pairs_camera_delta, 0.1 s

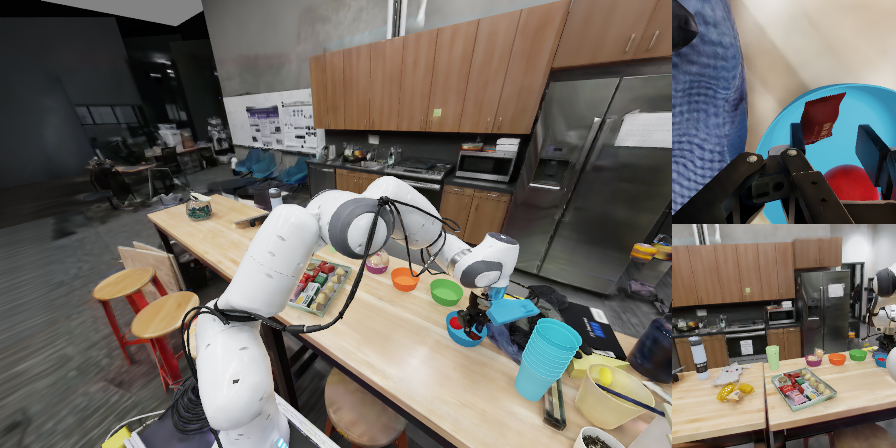R 441 343 745, 3 90 43, -97 12 -20, 40. Camera 701, -5 -90 -44

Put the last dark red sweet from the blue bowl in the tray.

position x=+2 y=+19 z=+13 rotation rx=+0.9 ry=+0.4 rz=-1.0 grip=+1
